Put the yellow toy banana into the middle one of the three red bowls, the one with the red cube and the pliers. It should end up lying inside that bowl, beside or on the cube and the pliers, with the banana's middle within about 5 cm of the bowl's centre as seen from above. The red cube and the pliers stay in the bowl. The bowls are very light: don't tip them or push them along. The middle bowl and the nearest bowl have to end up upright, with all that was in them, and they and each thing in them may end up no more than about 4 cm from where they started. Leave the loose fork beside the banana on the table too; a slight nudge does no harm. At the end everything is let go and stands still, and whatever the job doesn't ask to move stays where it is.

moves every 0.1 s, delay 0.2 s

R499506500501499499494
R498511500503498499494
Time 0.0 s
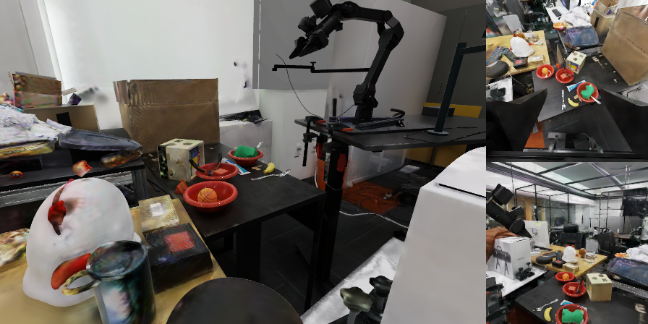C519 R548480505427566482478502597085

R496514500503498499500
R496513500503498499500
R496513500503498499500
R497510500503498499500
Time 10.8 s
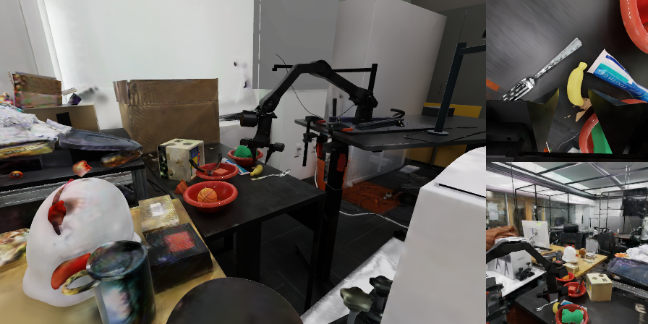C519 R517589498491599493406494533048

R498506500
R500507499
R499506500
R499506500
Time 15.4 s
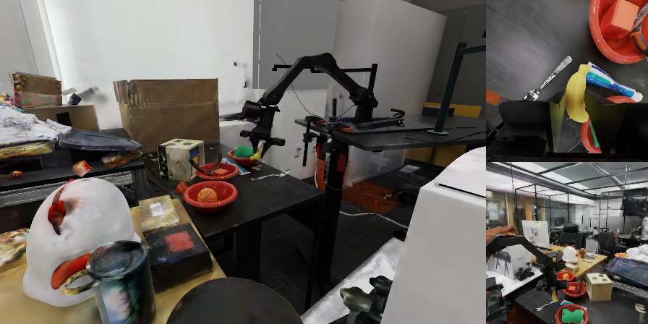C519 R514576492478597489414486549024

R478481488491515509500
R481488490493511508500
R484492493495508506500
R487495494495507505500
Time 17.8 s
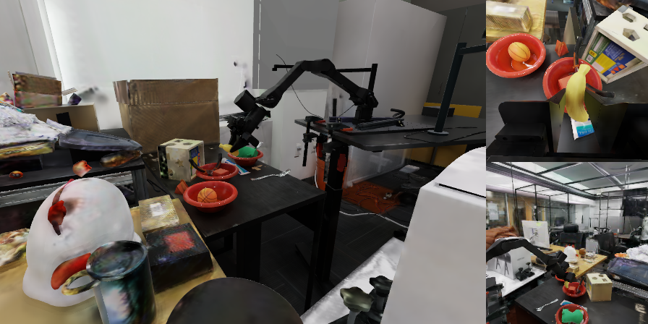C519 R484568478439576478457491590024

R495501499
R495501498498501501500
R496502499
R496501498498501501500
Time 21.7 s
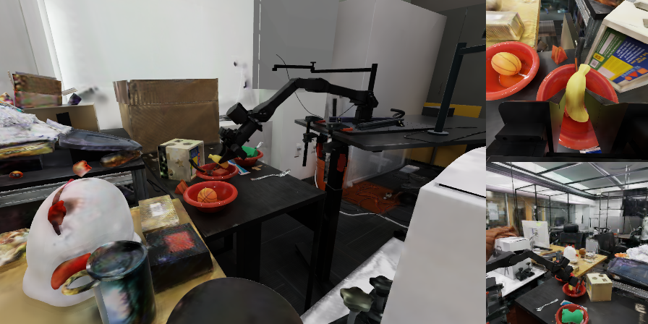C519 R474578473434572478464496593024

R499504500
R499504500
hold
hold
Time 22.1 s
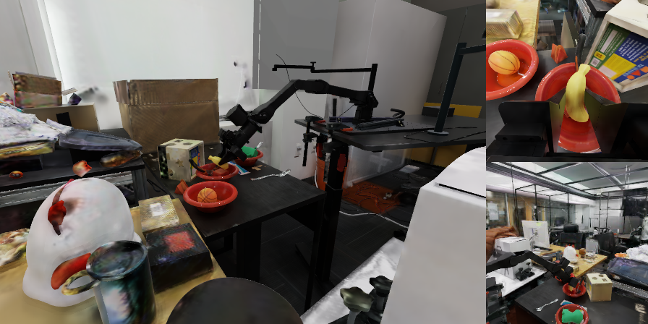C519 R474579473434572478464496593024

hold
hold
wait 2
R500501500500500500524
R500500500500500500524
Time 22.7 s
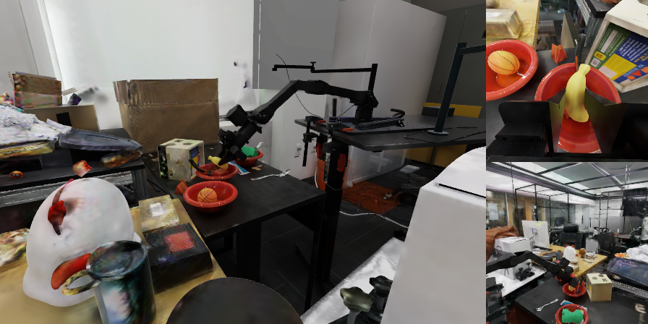C519 R474579473434572478464496593024

R501500500499500500515
hold
hold
hold
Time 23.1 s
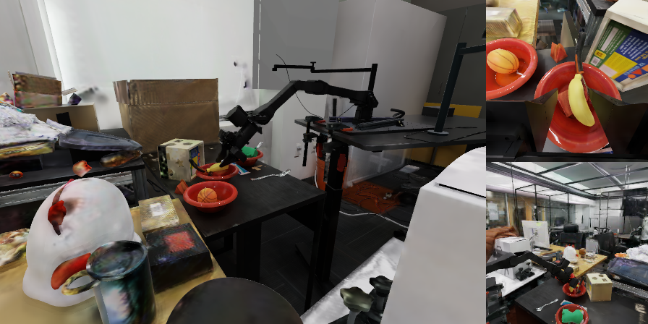C519 R474580473434572478464496593048

hold
hold
R502493501
R505486503
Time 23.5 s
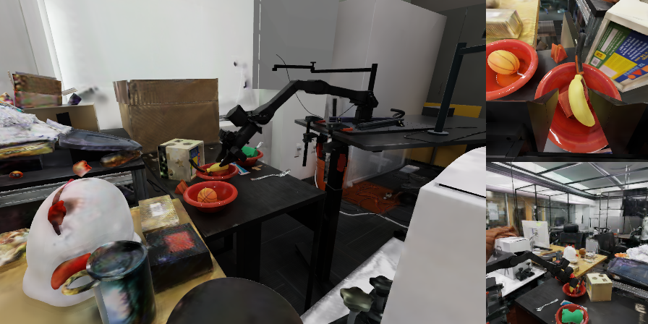C519 R474579473434571477464496593048

R510475503
R513468505
R517464505501500499519
R518461505500500500519
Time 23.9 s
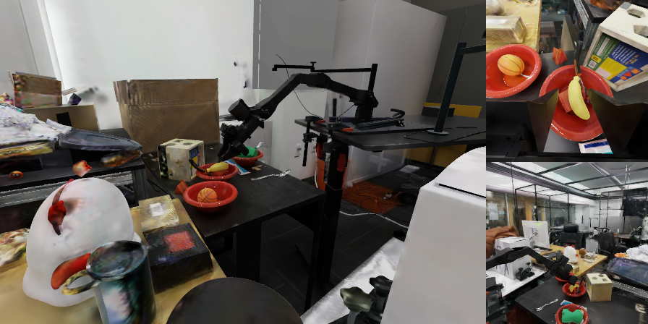C519 R477570474434572477464496593048

R516465506500500500529
R514473504500500500516
R507485502500500500510
R503497502
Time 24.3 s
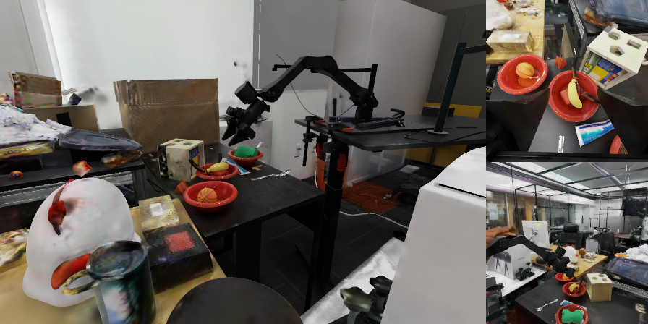C519 R483556476434571477464496593088

hold
hold
hold
hold
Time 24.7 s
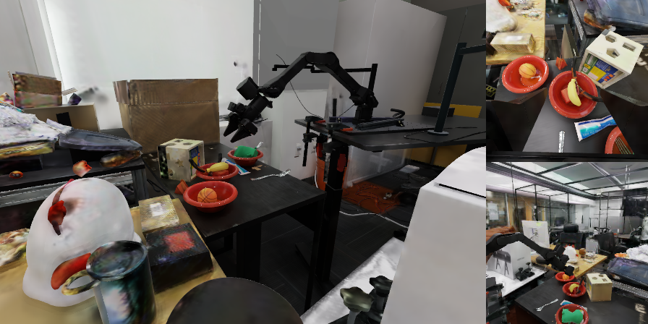C519 R483555476434571477464496593086

hold
hold
hold
hold
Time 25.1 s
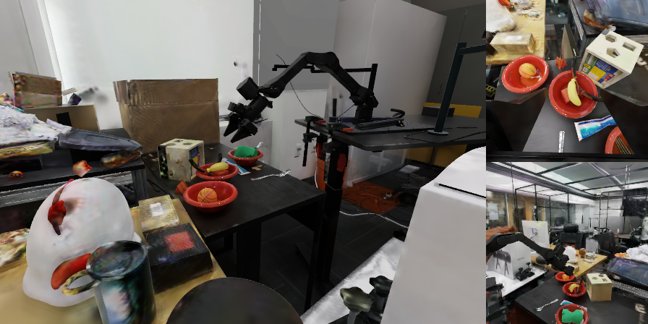C519 R484555476434572477464496593086

hold
hold
hold
hold
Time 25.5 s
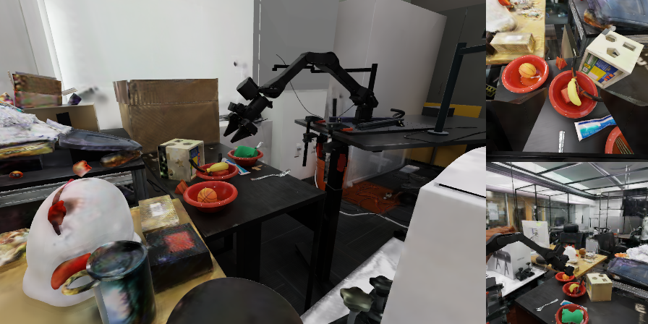C519 R484555476434572477464496593086

hold
hold
hold
hold
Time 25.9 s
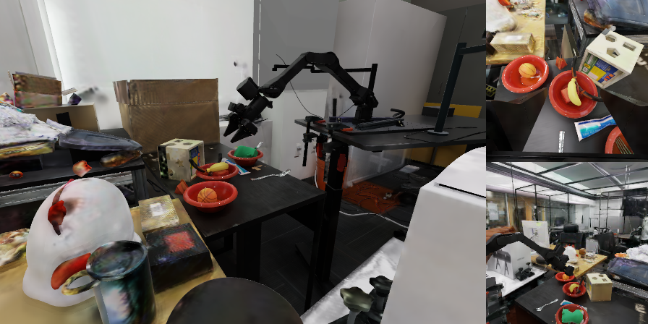C519 R484555476434572477464496593086

done
